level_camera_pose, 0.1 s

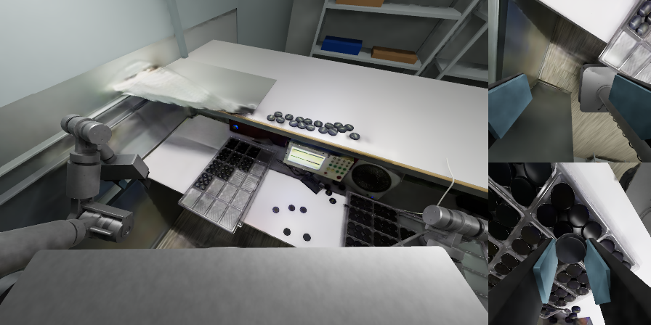R 535 675 113, 1 100 -1, -94 0 -33, 28. L -412 549 324, 1 100 -1, 100 -1 2, 82. Base. Camera 753, 0 79 62, 100 0 0
R634669278501600499406500467028 L397637331501600499600499502082 B500500500

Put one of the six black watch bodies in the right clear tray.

R647668271500600499400500493023
